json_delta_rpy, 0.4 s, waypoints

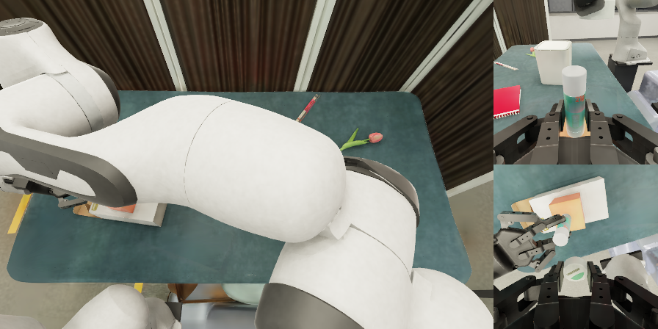R 319 338 312, -31 14 -94, -36 -93 -2, 28. L 335 370 197, -4 -94 -33, -100 5 0, 23. Camera 137 -22 863, 39 2 -92, 4 -100 0

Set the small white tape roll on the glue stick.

{"right": {"position": {"x": 22.1, "y": 13.6, "z": -22.0}, "rotation": {"roll": -1.7, "pitch": -0.7, "yaw": -4.4}, "grip": 0.00}, "left": {"grip": 0.00}}
